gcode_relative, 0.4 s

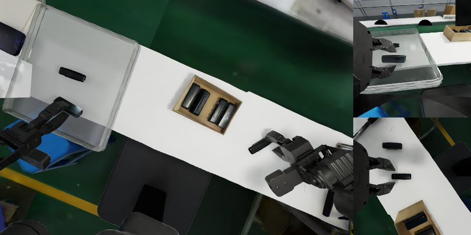R 372 -285 55, 1 -1 -100, 56 83 0, 44. L 193 428 55, 63 -10 -77, -76 12 -64, 49. Camera 358 64 718, -5 -1 -100, 39 -92 -1

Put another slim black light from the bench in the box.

T1 G91 G1 X0.0 Y0.0 Z0.0 A0.0 B0.0 C0.0 S43.9
T2 G91 G1 X1.7 Y0.5 Z-1.3 A0.0 B0.0 C0.0 S9.5
